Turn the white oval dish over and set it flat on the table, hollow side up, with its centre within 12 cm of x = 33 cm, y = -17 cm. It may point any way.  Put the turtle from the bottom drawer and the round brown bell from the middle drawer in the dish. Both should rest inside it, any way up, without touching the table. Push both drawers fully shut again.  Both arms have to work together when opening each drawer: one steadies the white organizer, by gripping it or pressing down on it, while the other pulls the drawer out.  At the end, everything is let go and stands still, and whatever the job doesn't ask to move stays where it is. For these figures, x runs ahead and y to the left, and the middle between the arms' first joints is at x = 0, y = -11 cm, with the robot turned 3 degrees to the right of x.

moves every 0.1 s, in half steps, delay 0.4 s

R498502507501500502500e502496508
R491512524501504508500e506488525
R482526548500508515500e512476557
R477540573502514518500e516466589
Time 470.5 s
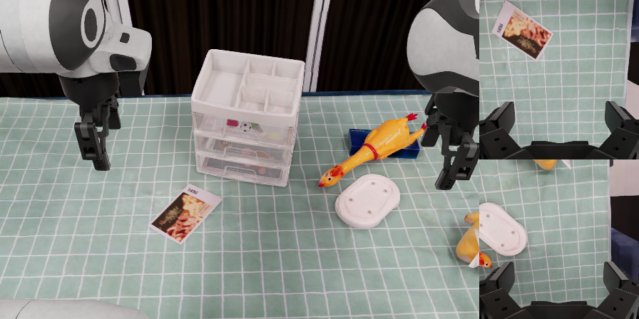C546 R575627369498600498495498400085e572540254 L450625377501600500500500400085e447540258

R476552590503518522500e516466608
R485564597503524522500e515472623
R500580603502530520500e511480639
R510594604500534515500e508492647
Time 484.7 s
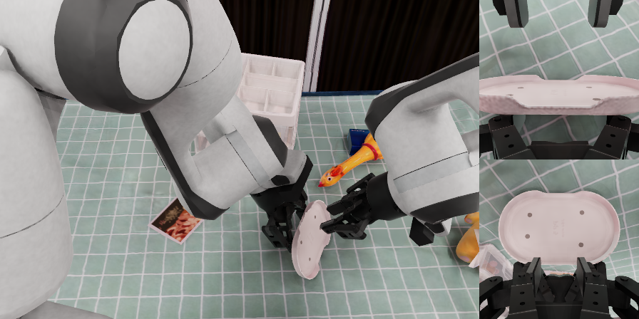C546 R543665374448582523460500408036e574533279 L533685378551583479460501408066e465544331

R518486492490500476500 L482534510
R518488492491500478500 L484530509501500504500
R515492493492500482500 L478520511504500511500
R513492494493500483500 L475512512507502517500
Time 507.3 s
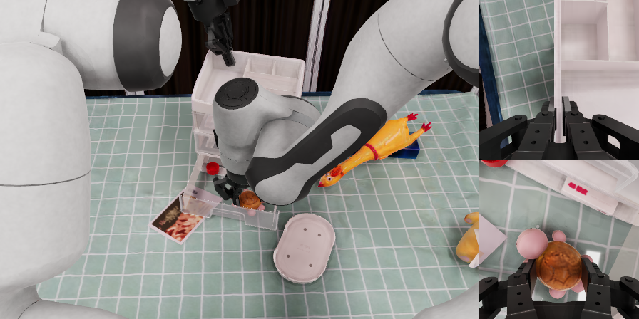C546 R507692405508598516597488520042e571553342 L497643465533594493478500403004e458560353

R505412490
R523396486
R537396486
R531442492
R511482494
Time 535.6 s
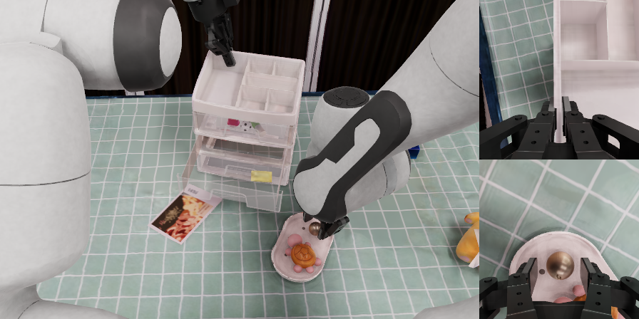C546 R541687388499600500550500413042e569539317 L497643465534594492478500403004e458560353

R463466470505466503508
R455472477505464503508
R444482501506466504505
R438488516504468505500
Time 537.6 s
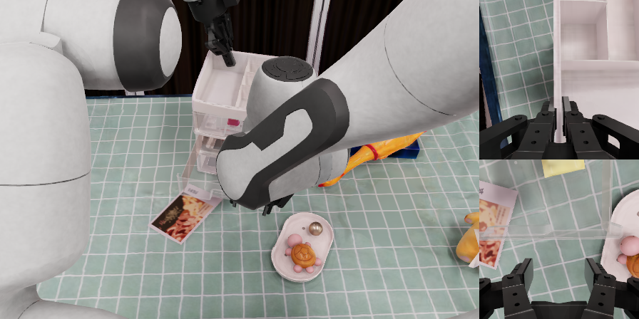C546 R506670385488599507596514476050e561535305 L497643465534594492478500403004e458560353

hold
hold
hold
R499500517504500499500
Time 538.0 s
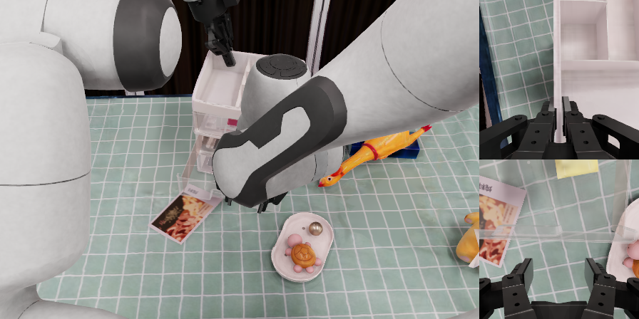C546 R504670385488599507597514479050e561535306 L497643465534594492478500403004e458560353

R500500534507502496500
R502502546511502494500
R500504546513502494500
R498504553518502490500
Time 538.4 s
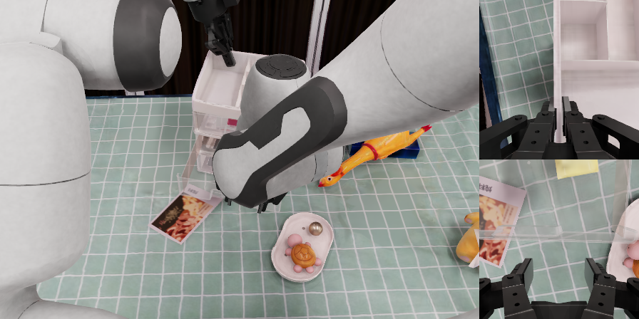C546 R504670386488599509597514479050e561536308 L497643465534594492478500403004e458560353

R496504560522502489500
R494504565525502488500
R495504563527502487500
R492502561529502484500
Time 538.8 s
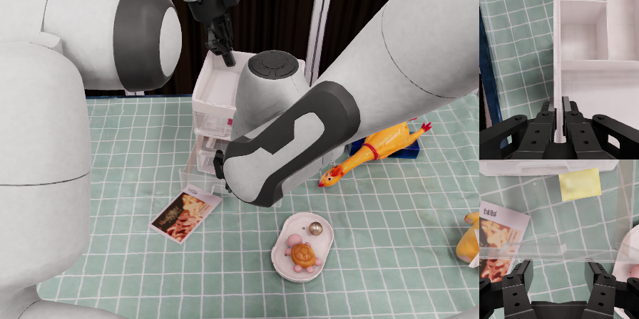C546 R504671396493598518597511479050e562538314 L497643465534594492478500403004e458560353

R491500557529502484500
R493500538520502491500
R493502530517502493500
R497500528518502492500
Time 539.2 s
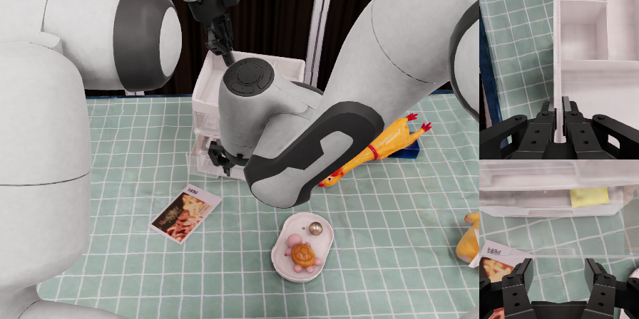C546 R503672409502593536598505480050e561541321 L497643465534594492478500403004e458560353

R494500533520502491500
R494502521513500494500
R501500516505500496500
R501496516504500499500
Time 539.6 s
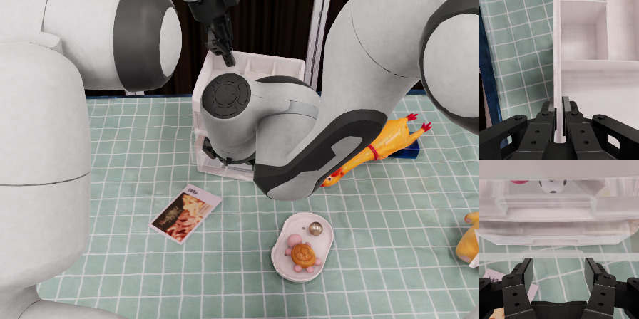C546 R502672416509587549598501479050e558543325 L497643465534594492478500403004e458560353

R501496516
R501498516504500499500
R503500516
R503500516
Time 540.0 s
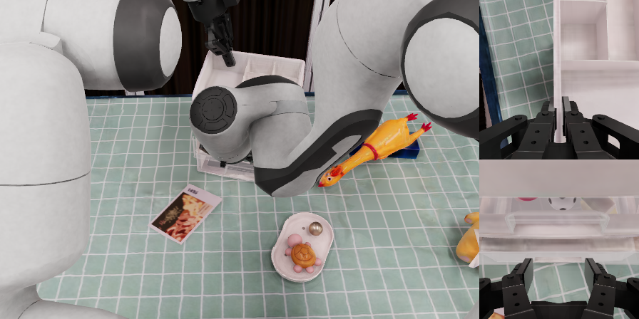C546 R502672420512584554598500479050e556545328 L497643465534594492478500403004e458560353

R501500510
R499498504
hold
hold
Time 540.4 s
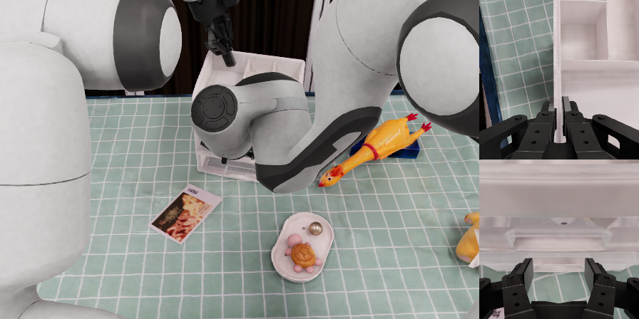C546 R502672423512583555598500479050e556545329 L497643465534594492478500403004e458560353

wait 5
R496494487 L500500500500500500530
R494490468496500501500 L502502499500500500530
R501474445486500502500 L500502500500500500528
R513462431476502504500 L499500504500500500519
R516462446480502504500 L499500504500500500510
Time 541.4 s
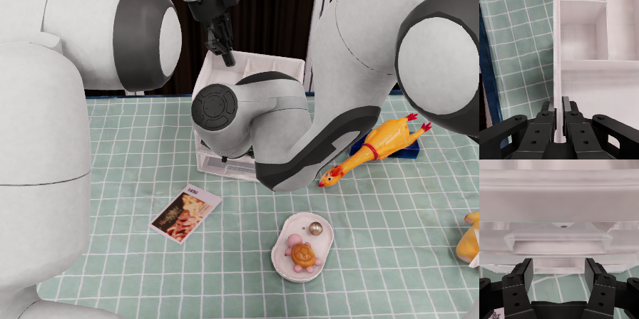C546 R502672423512583555598500479050e556545327 L497643465534594492478500403007e458560353

R518458439477500505500 L487468506
R521458428470500505500 L477436507
R521460443476500504500 L478446503
R511482469492500501500 L487468500
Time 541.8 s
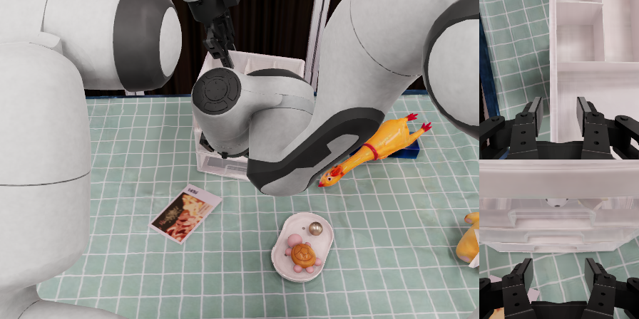C546 R503665413510588546598500479050e559540319 L497643465534594492477500403035e458559353

R499512490 L498492501
R503516495 L496482506
R503500497 L492476502
R502500493 L492484501
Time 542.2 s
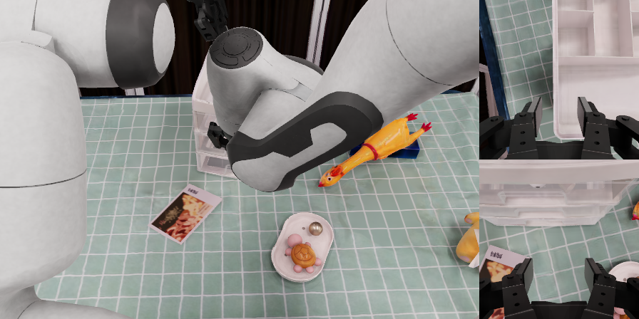C546 R505657404507594534598500479050e561536308 L494633465534594492477500403034e456558352

R504502492 L494488500
R503502495 L496486501
L494484502
L496486501
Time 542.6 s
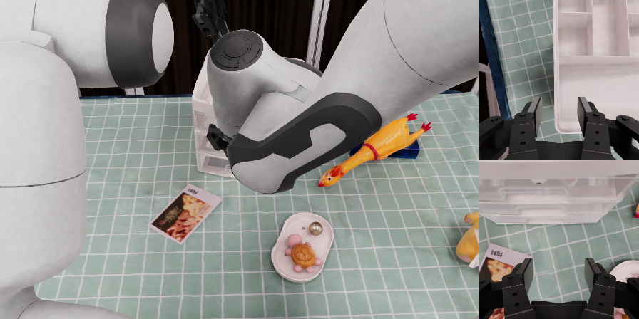C546 R505659404507594533598500479050e561536308 L493630466534594492477500403034e456559353

L496494499
hold
hold
hold
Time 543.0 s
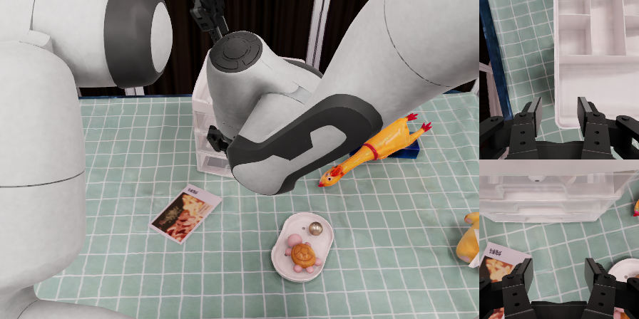C546 R505659404507594533598500479050e561536308 L492627466534594492477500403034e456558353

hold
hold
hold
hold
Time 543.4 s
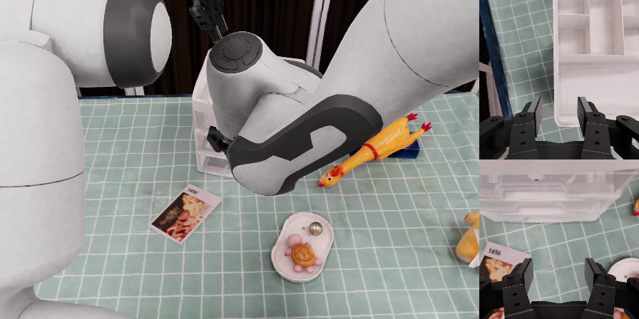C546 R505659404507594533598500479050e561536308 L492627466534594492477500403034e455558353

hold
hold
hold
hold
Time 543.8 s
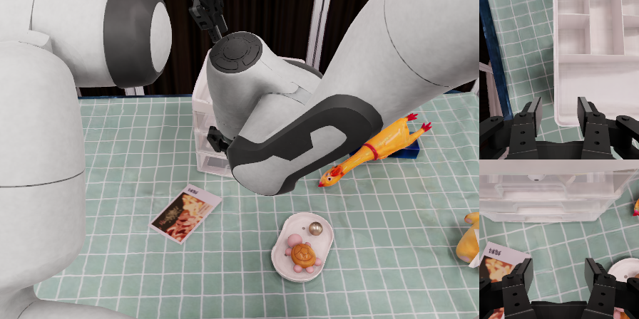C546 R506659404507594533598500479050e561536308 L491627466534594492477500403034e455558353

hold
hold
hold
hold
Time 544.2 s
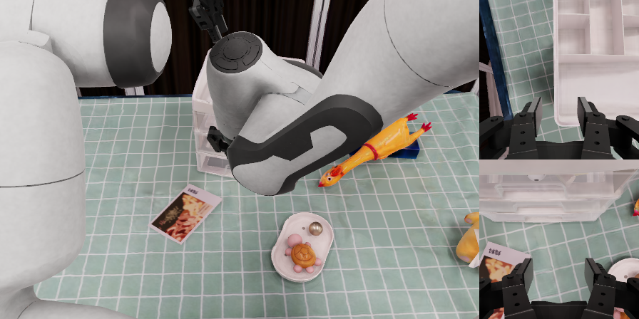C546 R506659404507594533598500479050e561536308 L491627466534594492477500403034e455558353

done
